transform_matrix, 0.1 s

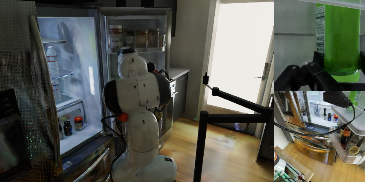R 512 -389 454, 90 -32 -29, 33 94 0, 60. Camera -406 456 789, 65 -68 -34, -72 -69 0
matrix: -0.276 0.331 0.902 0.512 0.099 0.944 -0.316 -0.389 -0.956 0.002 -0.293 0.454; gripper: 0.060

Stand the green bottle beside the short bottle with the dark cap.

matrix: -0.275 0.331 0.903 0.512 0.100 0.944 -0.316 -0.389 -0.956 0.003 -0.293 0.454; gripper: 0.019
